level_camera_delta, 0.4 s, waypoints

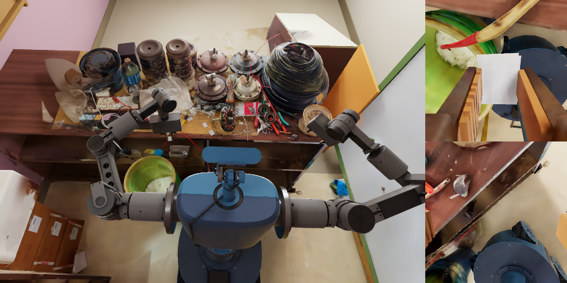R 472 988 558, 0 96 28, 71 20 -68, 68. L -214 1090 608, 2 99 -14, 99 0 13, 18. Camera 1131, 0 88 47, 100 0 0

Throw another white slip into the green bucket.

R500500500500500500500 L443504427492504500482
